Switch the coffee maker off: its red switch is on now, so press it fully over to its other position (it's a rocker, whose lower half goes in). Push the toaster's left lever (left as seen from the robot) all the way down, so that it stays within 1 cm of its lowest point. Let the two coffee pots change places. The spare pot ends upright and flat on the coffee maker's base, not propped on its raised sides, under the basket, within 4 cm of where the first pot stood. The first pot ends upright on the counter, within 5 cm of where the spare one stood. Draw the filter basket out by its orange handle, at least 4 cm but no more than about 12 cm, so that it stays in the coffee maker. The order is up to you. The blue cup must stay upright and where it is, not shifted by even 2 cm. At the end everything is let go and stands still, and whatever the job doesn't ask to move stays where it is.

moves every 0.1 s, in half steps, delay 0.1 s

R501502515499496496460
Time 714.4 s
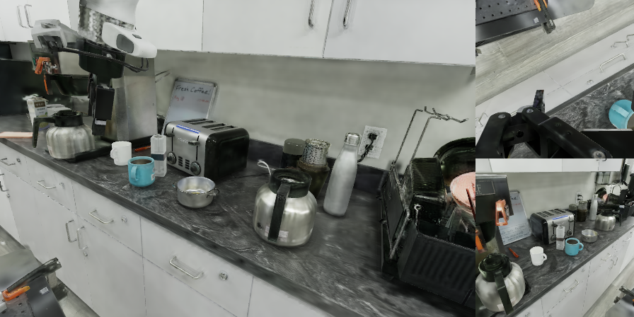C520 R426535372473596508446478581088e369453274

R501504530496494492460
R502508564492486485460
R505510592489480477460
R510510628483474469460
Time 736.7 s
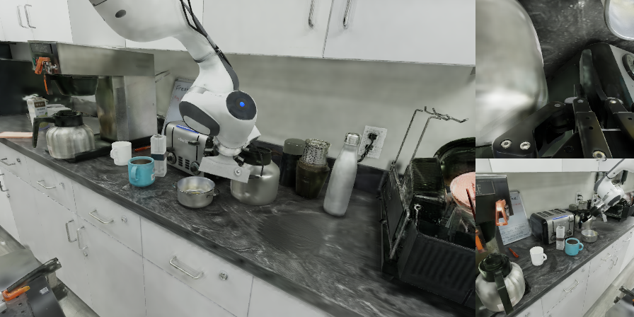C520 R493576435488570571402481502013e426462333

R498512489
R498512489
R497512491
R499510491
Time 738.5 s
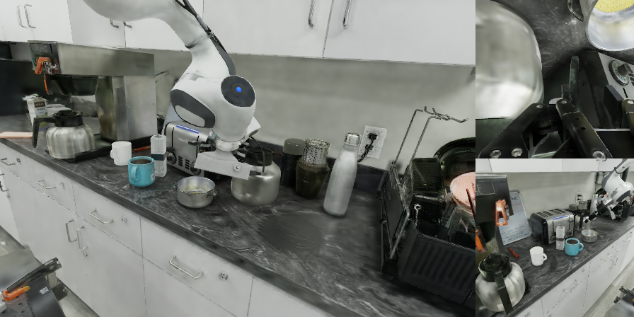C520 R491570423489571569401483501040e418455325

R322440514512478508500
R306448530509470503500
R303456539509464499500
R304458542509462499500
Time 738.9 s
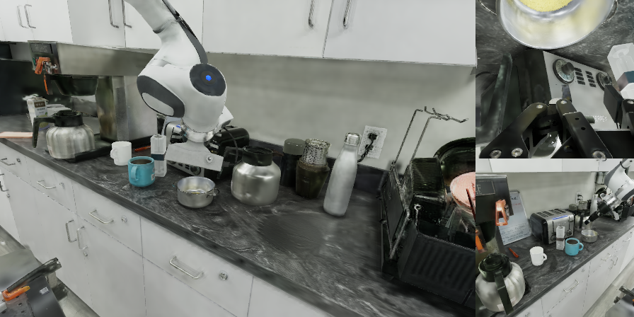C520 R467565423480570568402482490040e407450319

R311462542509462497500
R315462541509462497500
R317462542509462497500
R317462542508462496500
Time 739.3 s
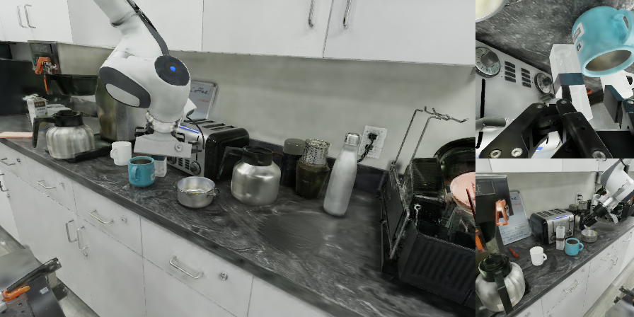C520 R439563428469571563406486469040e398447315

R318464544508462496500
R318464544508462496500
R318466544506464496500
R320468545506464496500
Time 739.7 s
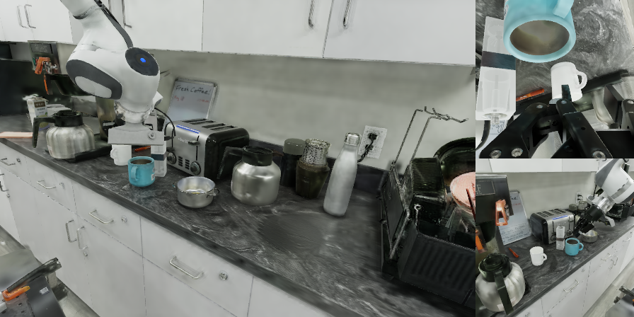C520 R411561433459572556414490449040e391447313

R318468544506464496500
R320468545506462496500
R318466551505462497500
R319466555503462497500
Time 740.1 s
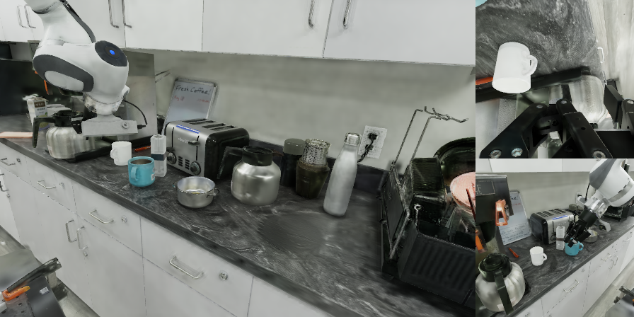C520 R384560436452574548426496433040e387447313

R319468561501470504500
R316474569498478512500
R316478577494490525500
R318480584490498535500
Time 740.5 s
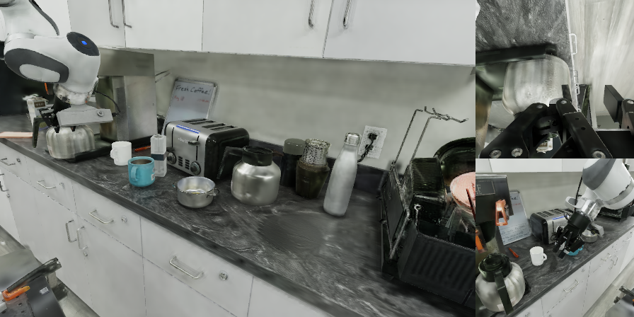C520 R358557440447574540439499421040e385447316

R334482585488506540500
R349482586489512545500
R382482574491514539500
R409480564490512535500
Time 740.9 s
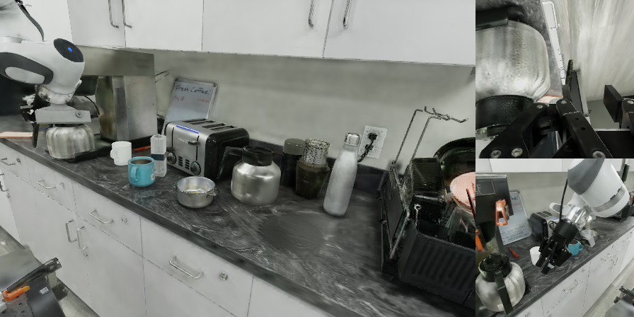C520 R336557447438569538440488421040e386450326

R438476553494510525500
R456474542496508520500
R467472535496506518500
R469472530497506516500
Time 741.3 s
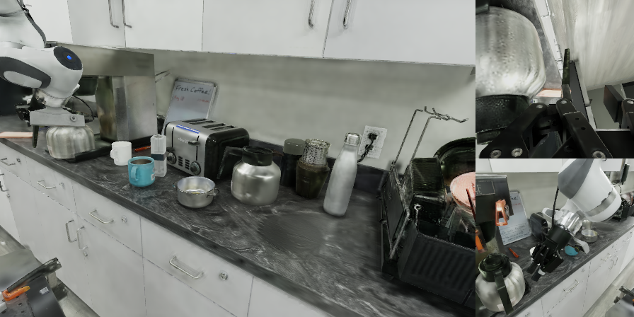C520 R331558451434565538439483423040e387452332

R471472528497504516500
R472472526497504514500
R475476523498504512500
R480484514497502509500
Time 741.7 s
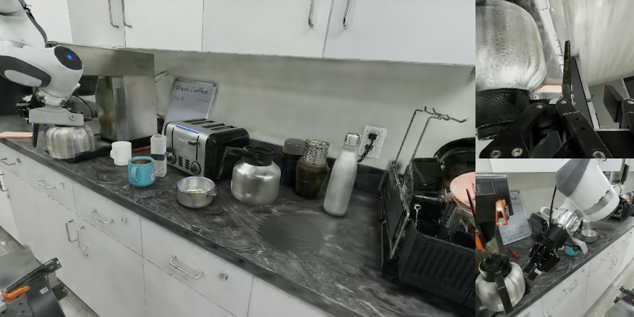C520 R329556453433563539438481424040e388452333

R487492506498500506500
R496498501
hold
R501500496
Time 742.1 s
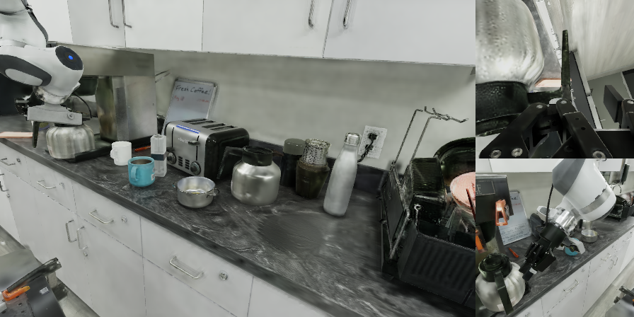C520 R326555455431561539438478425040e388453334

R503500497
R503500497
R503500497
R503500497
R503500497
R503500497
R503500497
R503500497
R503500497
R503500497
R503500497
R501500496
R501498496
R496510505
R491522514500496500500
R480540529
R468558544500494500500
R459562552
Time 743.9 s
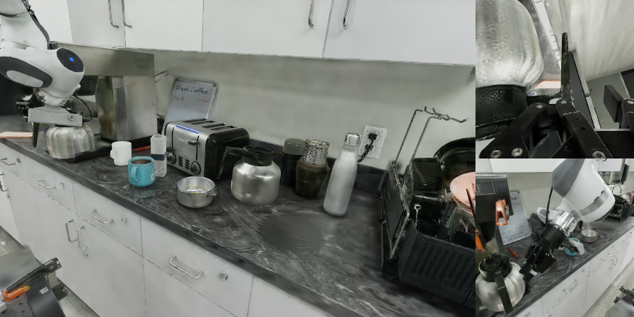C520 R326556455430561538439477424040e388454336

R458562556
R459556554
R458550549
R457546547
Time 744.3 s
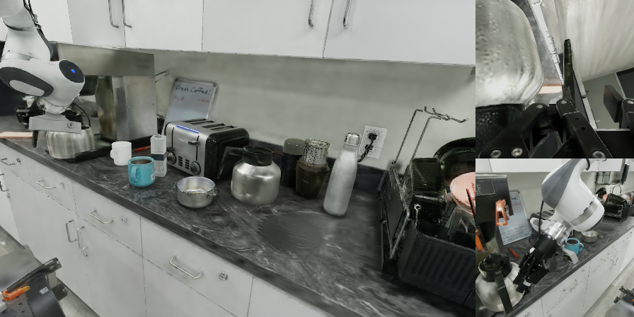C520 R321563458429561536441476423040e389458344

R457544545
R461542542
R463540540
R473532535
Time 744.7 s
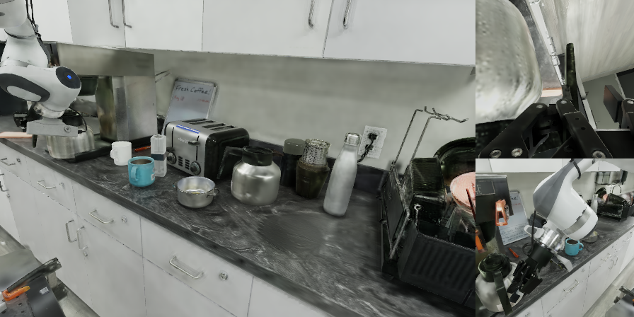C520 R315568461429561536441476423040e389462350

R482524530
R489518526
R494514523
R495512521
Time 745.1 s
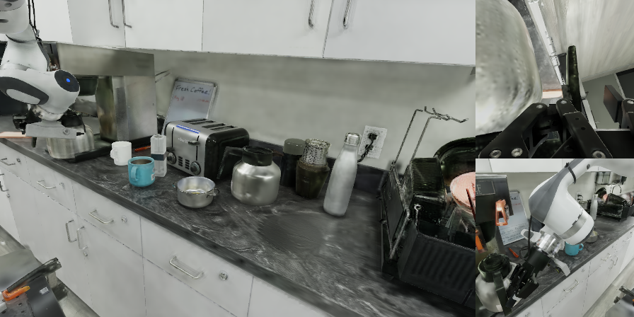C520 R313570463429560535441476423040e389464353

R495512521
R494512517
R496510513
R497506508
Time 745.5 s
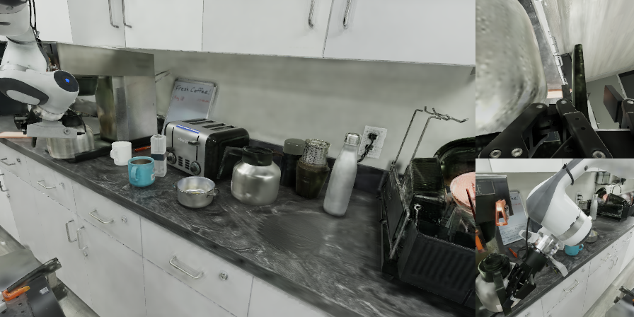C520 R313571465430561537440477423040e388465354

hold
hold
R501496498
R501498496
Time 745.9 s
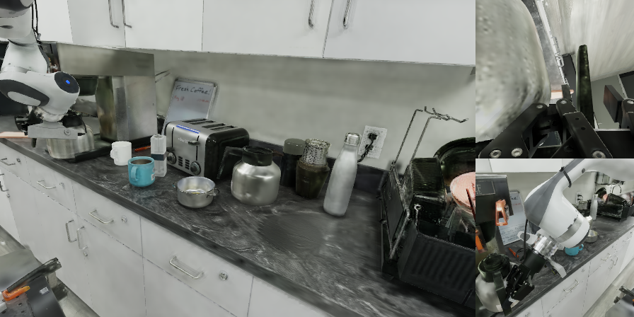C520 R312572466430561537440478423040e388467355

R501498496
R501498496
R501498496
R501498496
R501498496
R501498496
R501498496
R501498496
R501498496
R501498496
R501498496
R501500496
R502500494
R502502494
R501500496
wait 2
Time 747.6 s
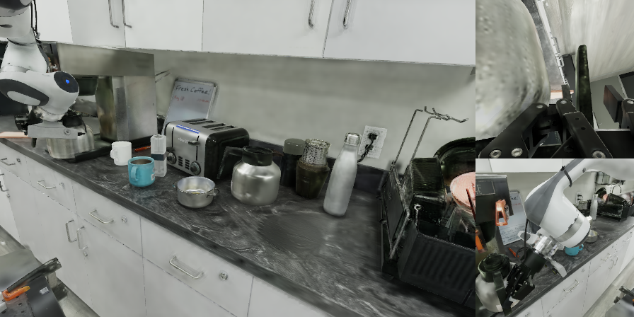C520 R313572466430561537440478423040e388466355

hold
hold
hold
R500500500500498500461
R501500503500498500461
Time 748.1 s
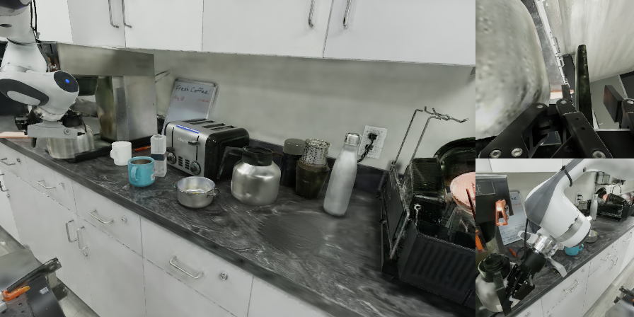C520 R313571465430561537440478423038e388466355

R503500505500498500464
R503500505500500500474
R501500504499500502484
R499498504499500502487
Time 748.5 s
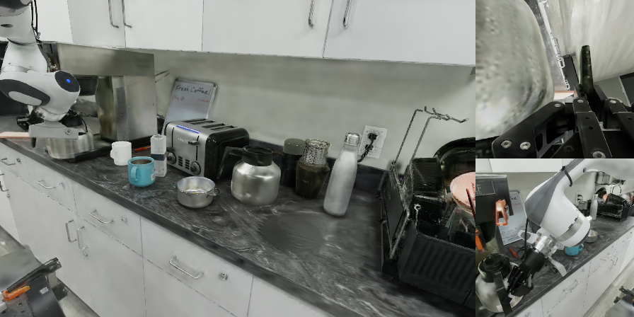C520 R313572466430562537440478423013e388466355

R499488504499500502487
R499476504499500502487
R497468503
R497460503
R497462503
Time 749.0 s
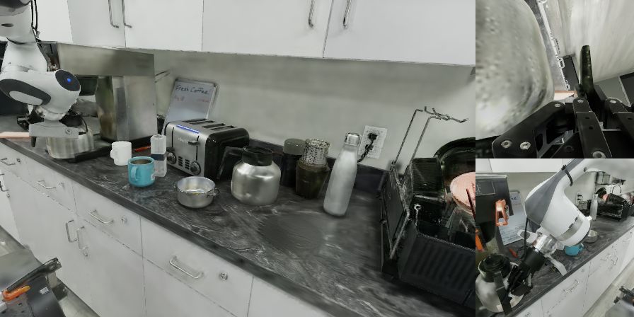C520 R314571466430562536440477424013e388466354

R497464503
R496468505
R496468507506498500490
R496470507506498500490
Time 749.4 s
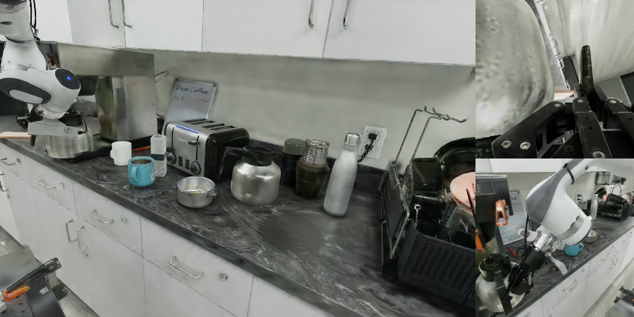C520 R314570465431562536439476424013e388465353

R495470509506498500490
R495470509506498500490
R496474507
R497482508
R498490506
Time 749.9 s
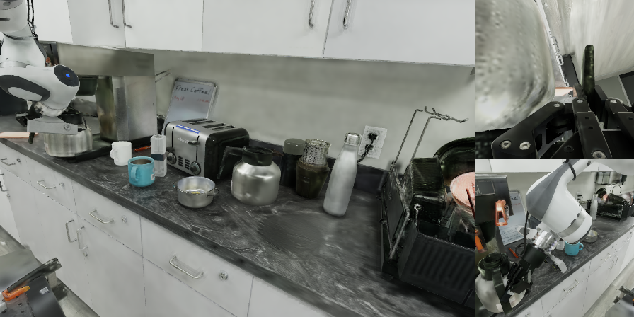C520 R313567465430562536440477423014e388464352

R501496504
R501500504
R501502504
R501502504
R506496487502506501490
R511490472502512501490
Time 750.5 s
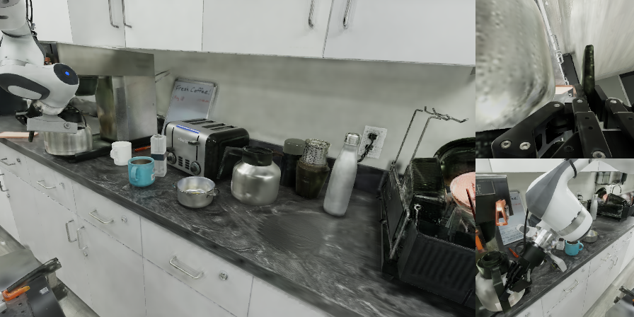C520 R313566466430562537440478423014e388463351

R532474441502514501490
R554460415501512498490
R579444390501508496490
R600436371501504496490
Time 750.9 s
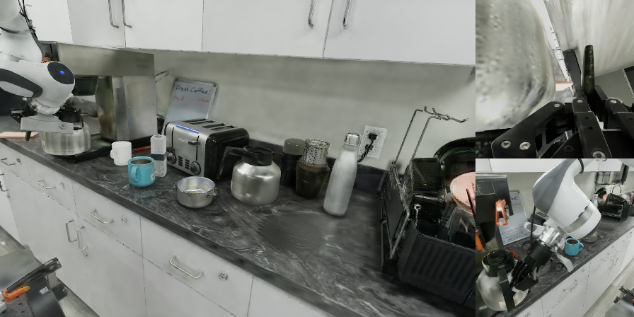C520 R315563460431560539437476426014e387459345

R617436360502504494490
R620434357
R621436359501502496490
R622436364
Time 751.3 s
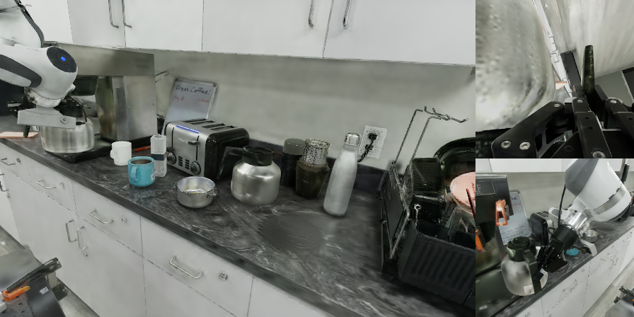C520 R330554443431561539437477426014e385449323

R628442372501502498490
R633450380501500498490
R639458389501498498490
R642464398
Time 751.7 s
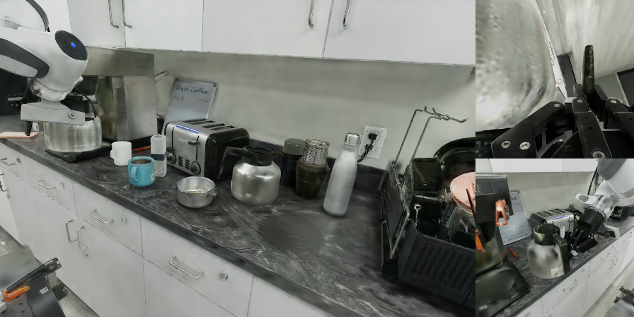C520 R348547426431561538439478424014e379446301

R645468409500498500490
R644472416502496501490
R644474424
R643476428504496501490
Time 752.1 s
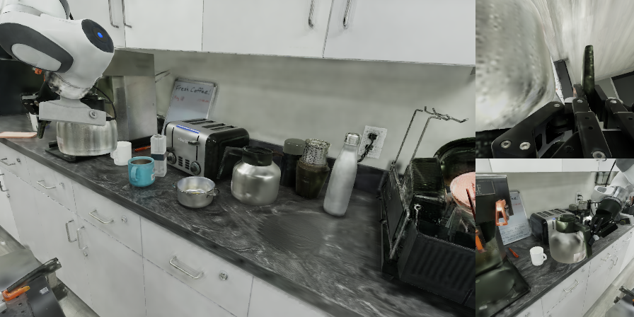C520 R370543411430562535441477423014e376448289

R643480432
R644482437
R646486442506502502490
R649486447506504502490
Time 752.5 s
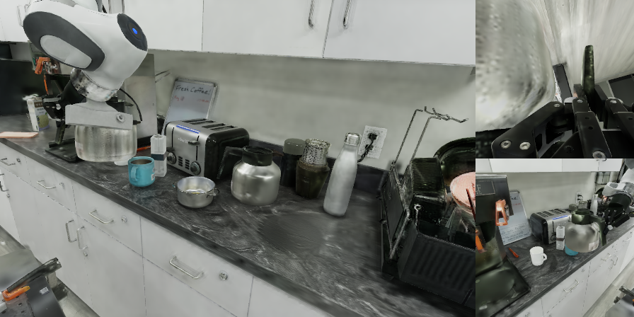C520 R392542398430563534441476422014e376448287

R653488452506504502490
R656490458505506504490
R660496463504508506490
R662502464504510506490
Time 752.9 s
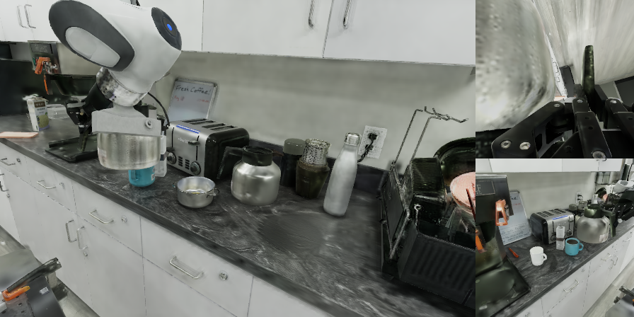C520 R413541388432564537438478425014e380447289

R666506465504510506490
R666508465504510506490
R668512466504510506490
R668516466505510504490
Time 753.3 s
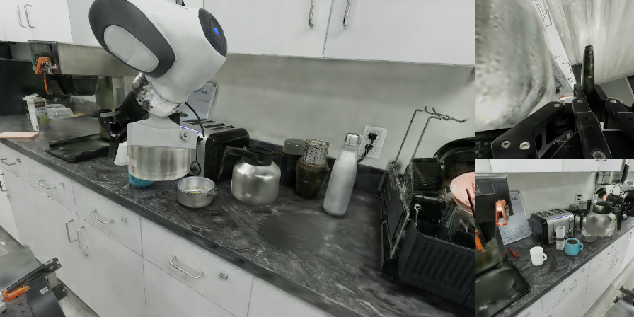C520 R436543379435563542432478430014e389446294

R669524468503510503490
R669528468503508505490
R668536470503508505490
R668542472504506506490
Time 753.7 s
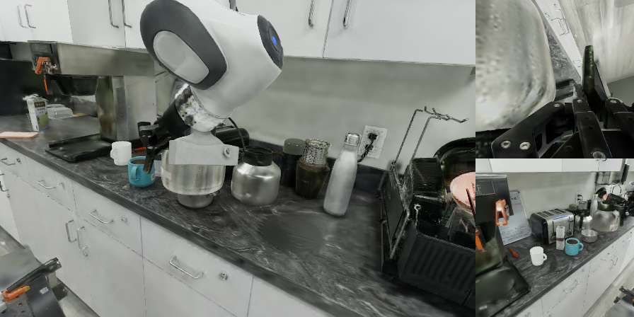C520 R459546372439563548427478435014e402447302

R669550475505506504490
R668554477505504504490
R669556481507506504490
R670558485508506507490
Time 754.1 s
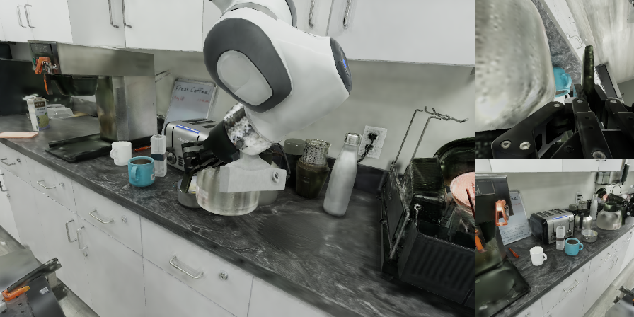C520 R482552365442565550423478440014e418452310

R666554497509502505490
R661552506509498505490
R640546522509492505490
R620542532511488506490
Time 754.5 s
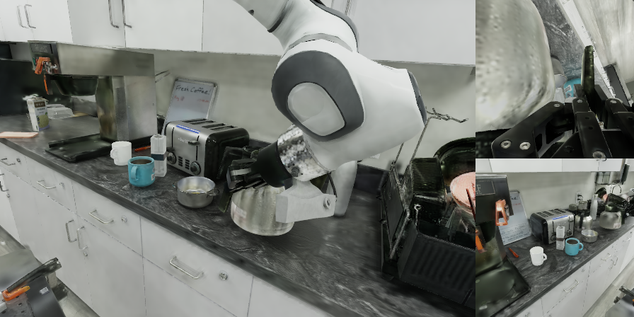C520 R504560361444565551422477442014e435462317

R585538535511488506490
R561538533511490506490
R540536526511492506490
R526534522513496504490
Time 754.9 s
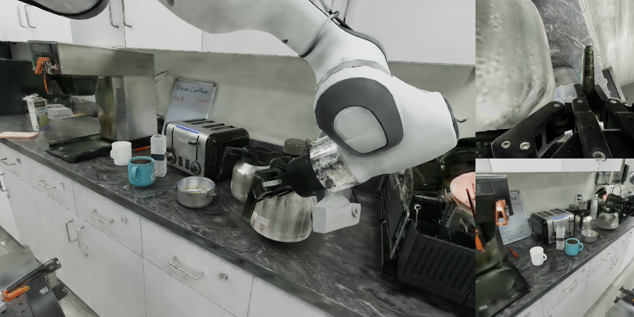C520 R515565363441565547424476439014e447472320

R520534517513498504490
R514534515513498504490
R511536516513500504490
R511538516513500504490
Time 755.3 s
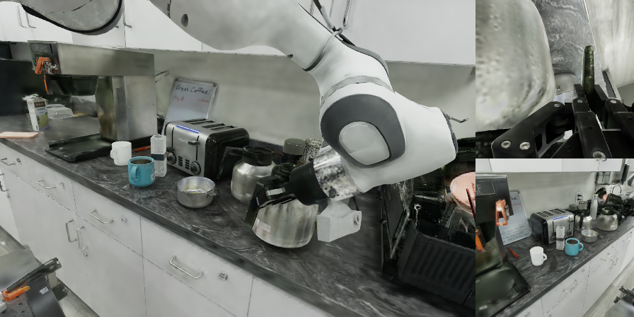C520 R517569363440565546426475438014e450476321

R511538518514500503490
R513540519514502503490
R511536518511502504490
R511534518509502503490
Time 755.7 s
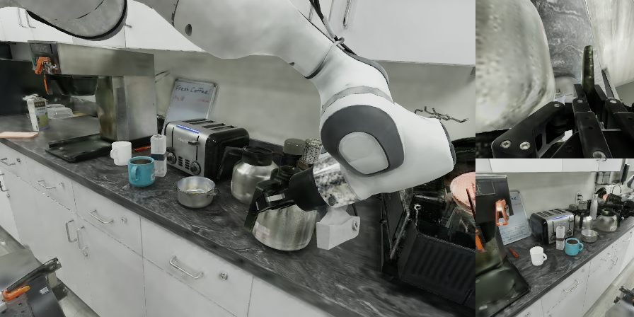C520 R517572363439564547426476437014e451477321

R511530518509502503490
R509530518508504503490
R509530516508504503490
R509530516508504503490
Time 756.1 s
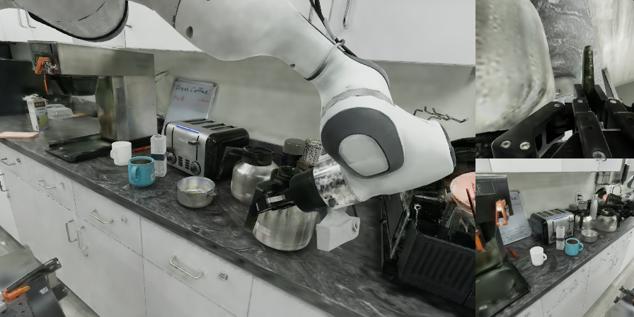C520 R517572364439564547427477436014e452478321

R508526513507502504490
R508522509
R507514504
R504514501
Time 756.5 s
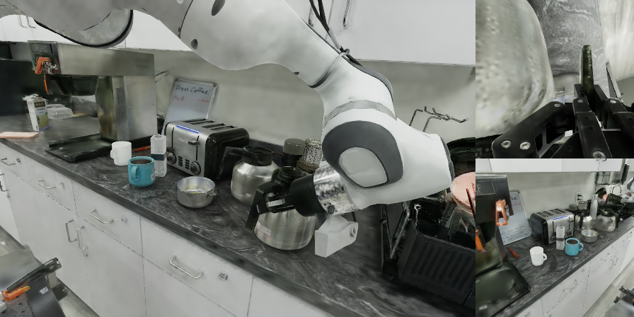C520 R517574365438561550426478436014e453480321

R503514499
R503514499
R501514498
R501514498
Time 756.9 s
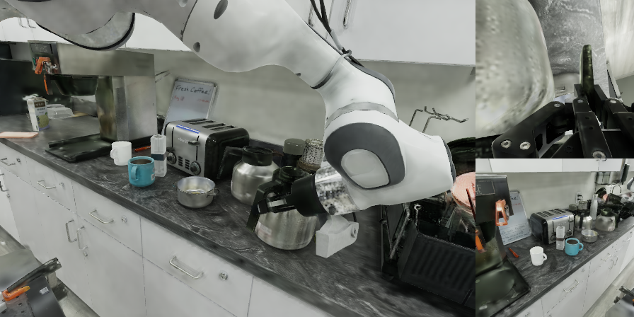C520 R518574366438560550427478436014e454481321

R501514498
R499512497496502499526
R497510495496502499526
R496508494496502499525
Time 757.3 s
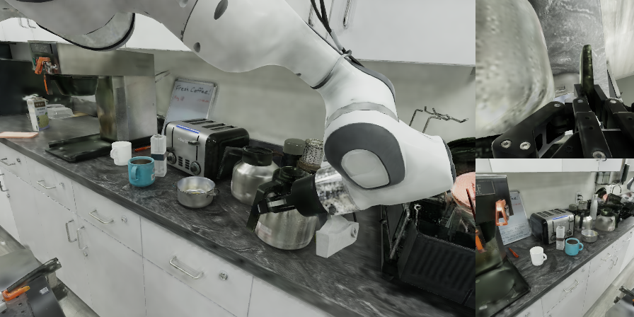C520 R518574366438561551426478436019e454481321

R490500492497500501516
R497486484497500501507
R508476477
R525456462
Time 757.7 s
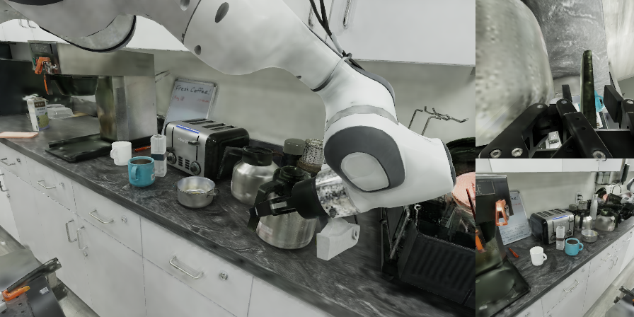C520 R519575365439561551426479437039e454481320

R538440450
R541422442499502504500
R539412439497506508500
R521394450499518510500
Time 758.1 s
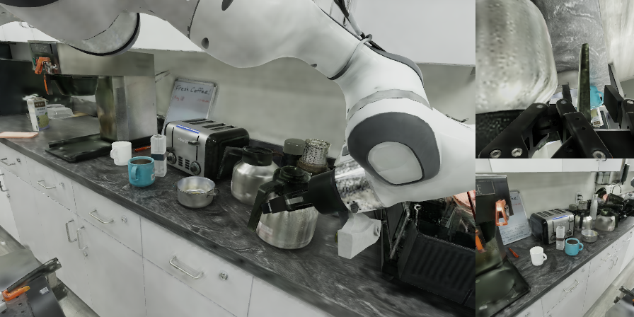C520 R526568360441561553425482437040e456482317

R506380462501526511500
R484384486501534511500
R463388504500538513500
R432416540500542513500
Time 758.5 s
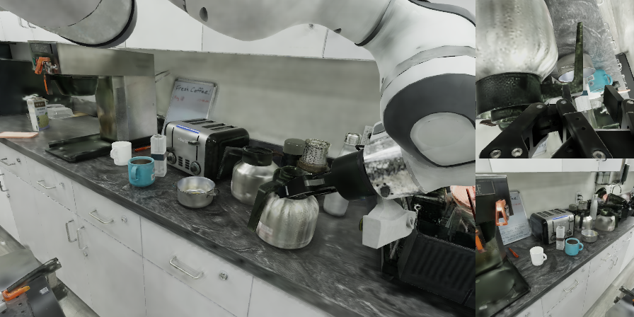C520 R531554355447559561418481446040e454479312

R411446569498546512500
R384474600496552511500
R362490620494558511500
R346496625496562513500
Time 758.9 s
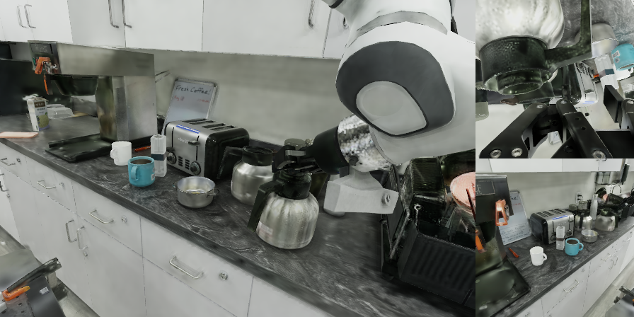C520 R527547367460557572408480466040e442466313

R334496623496564513500
R332498616496562513500
R334502611496560511500
R350524606500542506500
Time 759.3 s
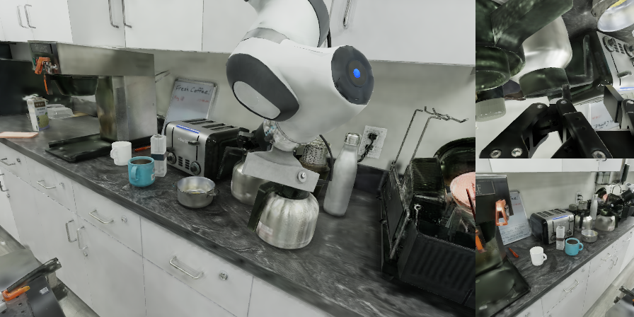C520 R513547391483556581403477495040e422454314

R367546601502524501500
R399564580503506497500
R430576565503492491500
R457566540501488490500
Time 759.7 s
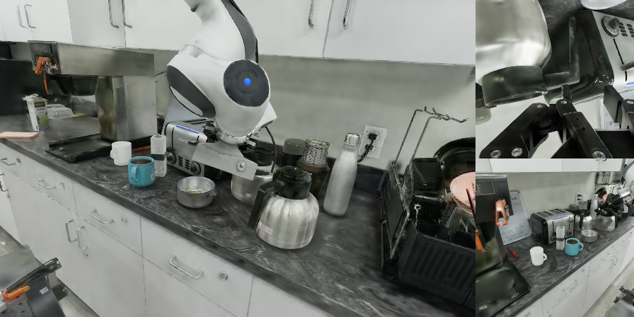C520 R497551411493554584403476507040e412450315

R473556525501490490500
R484536511500494494500
R487518502499496496500
R486508497
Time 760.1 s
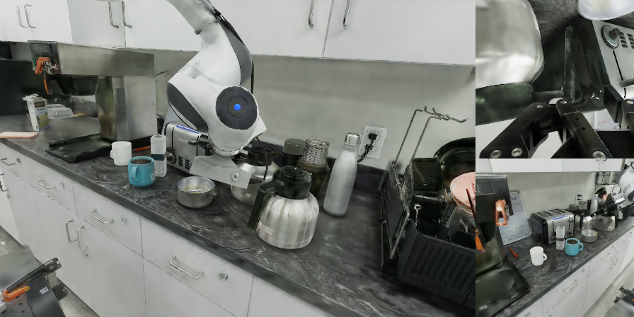C520 R494559416492553585402479503040e415452319

R485502495
R483502494
R481504494
R482504492
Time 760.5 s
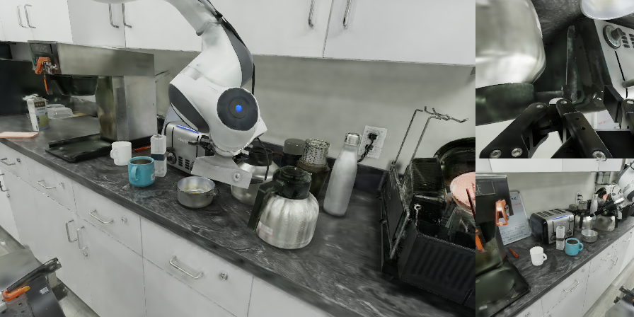C520 R495559416492552585402480503040e416452320

R482504490
R487504489
R491500489
R494496492
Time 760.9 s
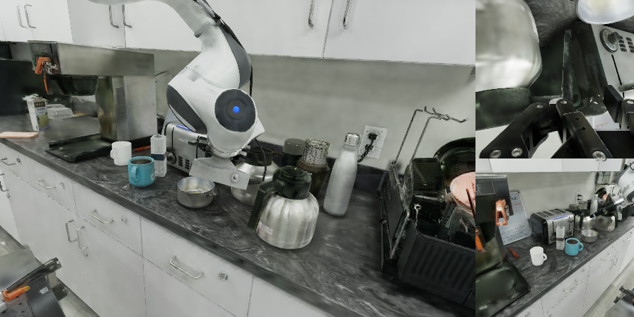C520 R493560416491553584402480502040e415452320

R496492494
R497494497
hold
hold
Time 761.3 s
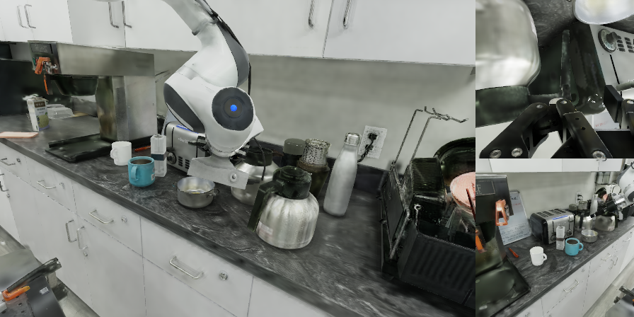C520 R493559415492553584402481502040e414452319

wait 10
R506512513
R511522525
R516536546500498500500
R523546565
